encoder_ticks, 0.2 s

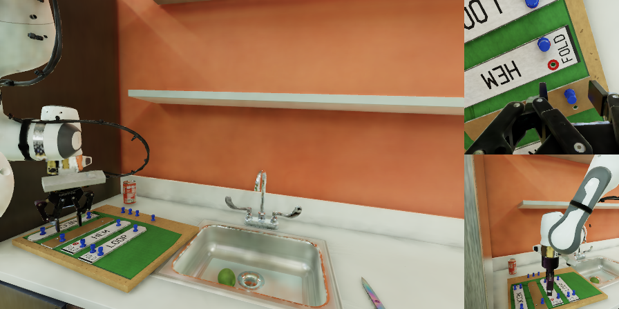R joints 16 8 18 -145 -5 156 -29, 389 264 194, 3 2 -100, -90 43 -2, 45. Camera -78 -368 532, 95 28 -16, 29 -96 5
2225,2143,2248,394,1991,3818,1720,45

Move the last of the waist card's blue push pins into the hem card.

2263,2201,2243,463,1963,3777,1786,46
